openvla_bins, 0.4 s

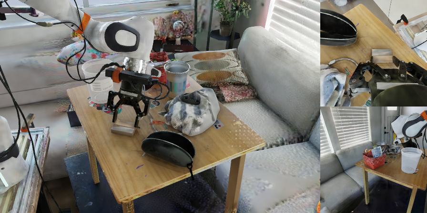R -117 57 1003, -18 98 10, -96 -20 20, 74. Camera 647, 0 -81 -58

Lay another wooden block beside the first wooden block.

128 128 128 128 128 129 143
